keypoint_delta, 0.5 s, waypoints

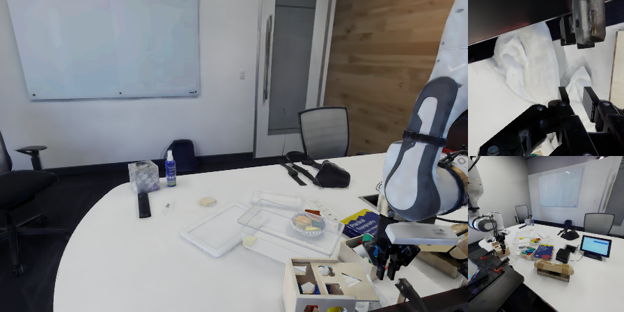R 397 520 570, 0 100 -9, -100 1 2, 22. Camera 669, 1 34 94, 100 -2 0

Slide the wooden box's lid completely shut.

R468524509478500496522500494
